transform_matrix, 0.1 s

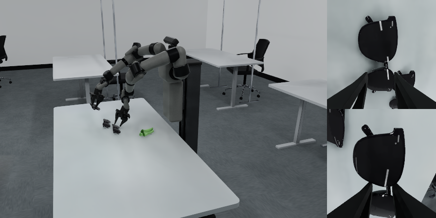R 526 -343 123, 31 3 -95, 94 13 31, 29. L 394 -116 45, 46 -4 -89, 88 -10 46, 38. Base. Camera 680 1759 840, -30 -89 -34, -95 32 0
right matrix: -0.133 0.940 0.314 0.526 0.991 0.131 0.026 -0.343 -0.017 0.315 -0.949 0.123; gripper: 0.029
left matrix: 0.113 0.881 0.459 0.394 0.994 -0.105 -0.044 -0.116 0.009 0.461 -0.887 0.045; gripper: 0.038
base: 0.000 0.000 0.000

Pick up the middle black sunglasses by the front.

right matrix: -0.131 0.940 0.314 0.526 0.991 0.129 0.026 -0.343 -0.016 0.315 -0.949 0.122; gripper: 0.024
left matrix: 0.112 0.882 0.459 0.392 0.994 -0.105 -0.042 -0.116 0.011 0.460 -0.888 0.050; gripper: 0.039
